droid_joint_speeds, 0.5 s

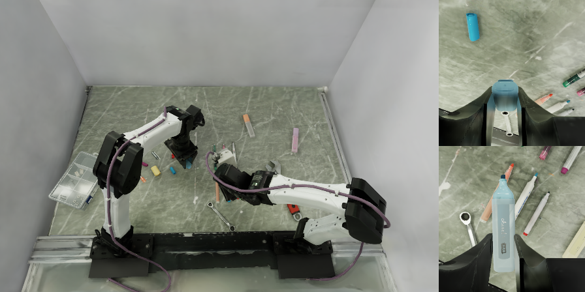R joints 64 78 48 -28 22 27, 174 -50 104, 55 28 -79, 50 -87 4, 23. L joints -33 114 87 -66 -6 -70, 289 99 77, 4 9 -100, 60 -80 -5, 23. Camera -179 18 968, 52 -4 -85, -3 -100 3

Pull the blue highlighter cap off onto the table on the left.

[-0.19, -0.21, -0.35, 0.13, 0.26, 0.34, 1.00, 0.14, -0.37, -0.62, 0.17, 0.13, 0.18, 1.00]
